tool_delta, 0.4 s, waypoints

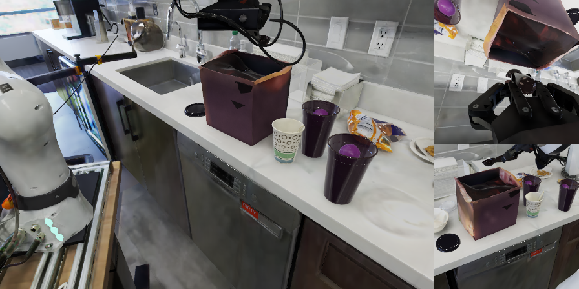R 85 135 756, 32 68 66, -91 2 42, 27. Camera 478, -2 55 83, 100 4 0

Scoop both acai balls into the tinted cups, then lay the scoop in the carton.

R553522552498483500473
